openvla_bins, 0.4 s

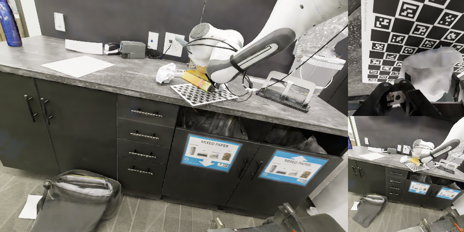R 185 -147 863, 30 39 87, -72 -51 47, 52. Camera 347, 17 -83 -53

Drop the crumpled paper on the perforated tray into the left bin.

129 128 128 129 128 128 35
